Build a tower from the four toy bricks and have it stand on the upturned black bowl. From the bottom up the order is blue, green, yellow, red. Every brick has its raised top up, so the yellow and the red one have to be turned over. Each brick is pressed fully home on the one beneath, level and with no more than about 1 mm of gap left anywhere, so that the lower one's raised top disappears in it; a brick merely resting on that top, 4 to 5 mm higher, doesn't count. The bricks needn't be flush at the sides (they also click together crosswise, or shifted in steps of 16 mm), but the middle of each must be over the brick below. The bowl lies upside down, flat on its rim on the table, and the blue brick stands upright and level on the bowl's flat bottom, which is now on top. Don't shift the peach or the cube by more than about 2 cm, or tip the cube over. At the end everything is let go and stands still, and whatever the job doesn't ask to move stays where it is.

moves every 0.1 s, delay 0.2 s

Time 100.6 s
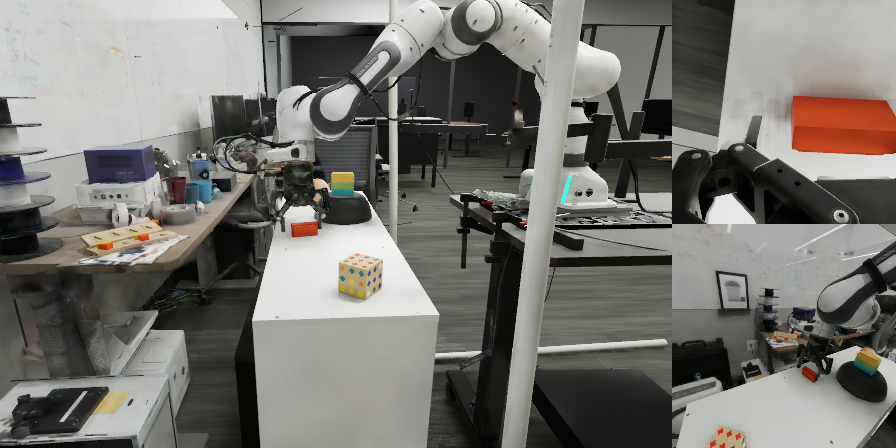C517 R477582481505597478595502531089e576459517

R509491513529503508500
R508492512529504509500
R506492513528504509500
R505492513528504509500
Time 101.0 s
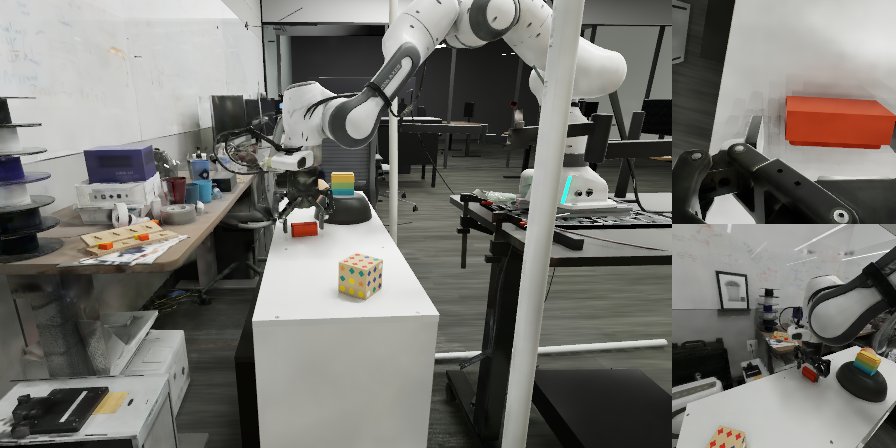C517 R478581482498600507595500531089e579456504

R504493512528503509500
R504495513529504509500
R502495512530504509500
R499495511530504510500
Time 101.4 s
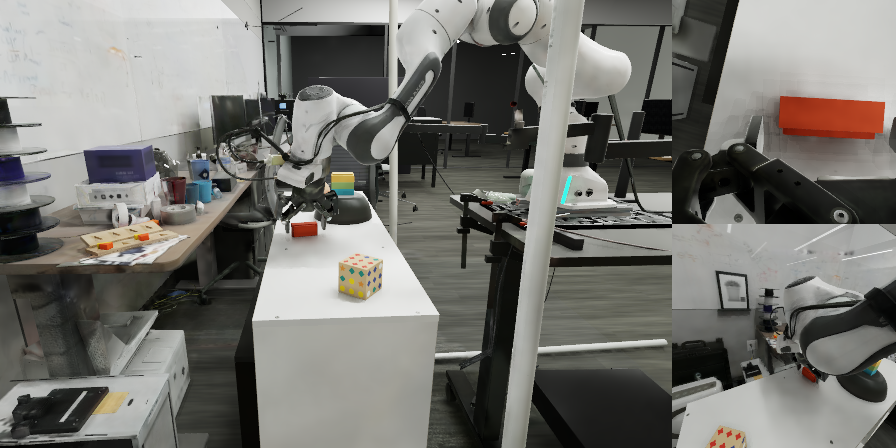C517 R479581483488593536595500531089e583457490

R496495510530503510500
R494495510527503510500
R493495509525503510500
R492494509517503508500
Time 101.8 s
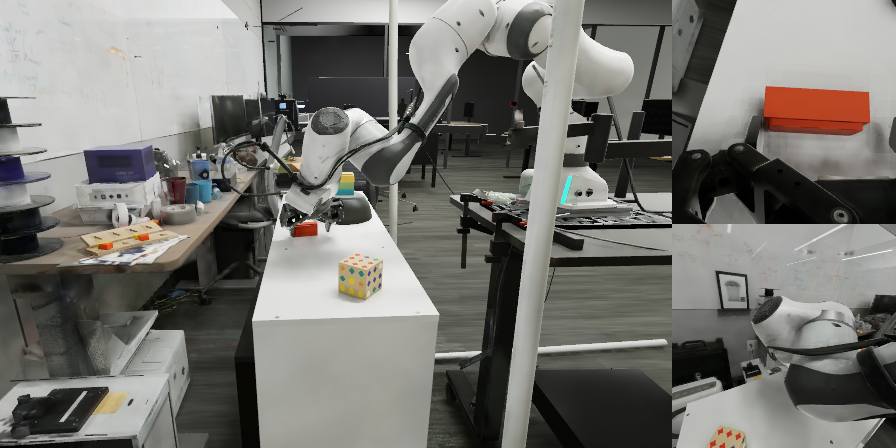C517 R481581484483578560595498531089e587464479

R492492508511503507500
R493490509507503505500
R495489510504504504500
R496489509504504503500
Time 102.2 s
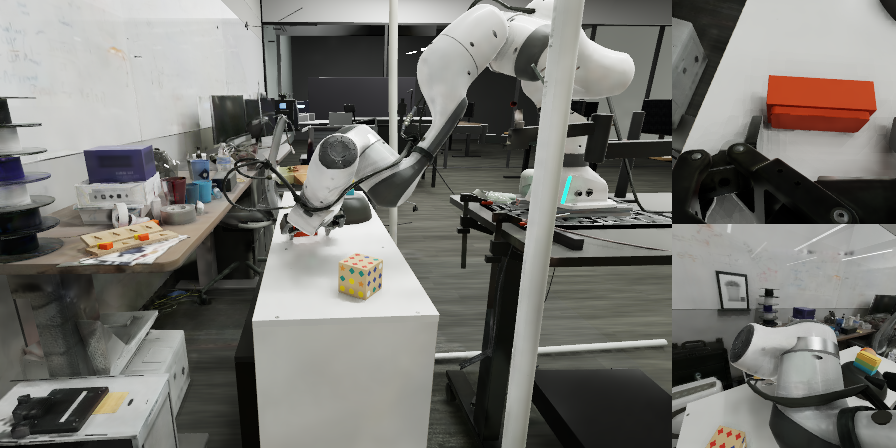C517 R481583484478568570595498531089e588472474

R498490508503504503500
R499492506502503502500
R500496504
R500498502
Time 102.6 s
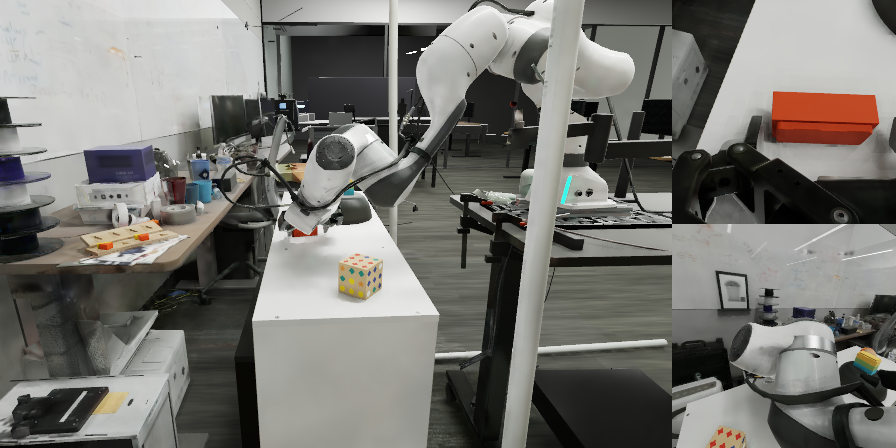C517 R479581485479566572596499529089e588473474

hold
hold
hold
hold
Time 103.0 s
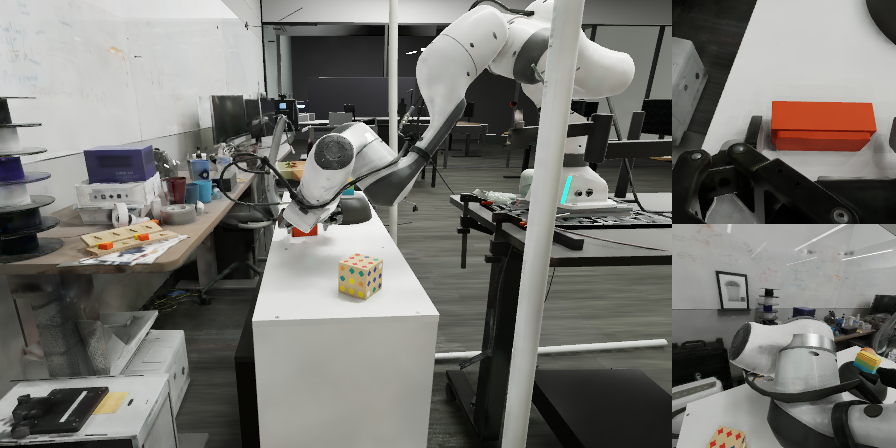C517 R479580486479565573596500528089e588473474

R499501498
R498501496
R498501496
R498502497
R499502498
R500502498
R500502499
